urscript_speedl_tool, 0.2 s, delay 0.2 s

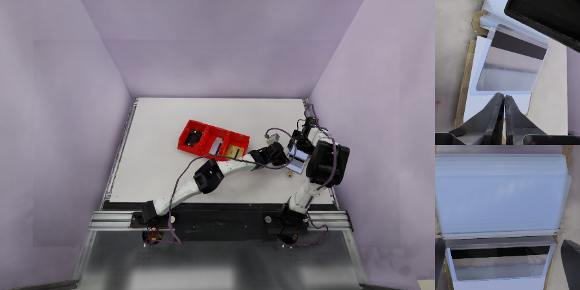R 447 923 510, 24 94 25, 87 -10 -47, 86. L 375 933 467, 77 49 41, 58 -80 -14, 0. Camera 969, 0 86 52, 100 0 0

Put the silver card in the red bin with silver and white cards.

speedl(in_tool([-0.002, 0.000, 0.001, 0.00, 0.00, 0.00]), a=5) # right
rq_move(7) # right
speedl(in_tool([-0.003, -0.001, -0.001, 0.00, 0.02, -0.01]), a=5) # left
rq_move(255) # left
